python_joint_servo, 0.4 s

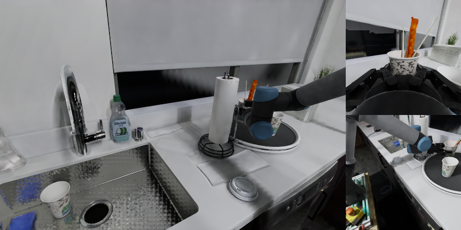R joints -191 -57 95 -34 113 -178, 752 -103 137, 83 -55 -7, -55 -83 0, 74. Camera 141 580 459, 84 -36 -41, -38 -92 4
arm.servo_j([-3.329, -0.998, 1.666, -0.588, 1.967, -3.111])
arm.gripper.move(0.074)

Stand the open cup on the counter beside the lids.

arm.servo_j([-3.419, -1.228, 2.047, -0.750, 1.601, -3.185])
